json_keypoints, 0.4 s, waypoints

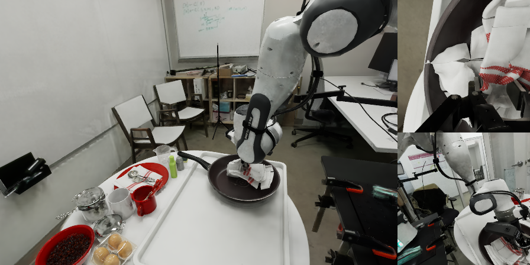R 482 -311 56, 1 -31 -95, -19 93 -31, 38. Camera 426 452 627, 30 -84 -45, -95 -30 -7
{"arm": {"points": [481.5, -274.1, 169.6, 488.0, -338.1, 64.3, 476.8, -284.3, 46.7]}}

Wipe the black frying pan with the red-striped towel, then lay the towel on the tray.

{"arm": {"points": [478.4, -292.4, 164.6, 482.3, -341.8, 54.8, 477.6, -323.1, 48.1]}}
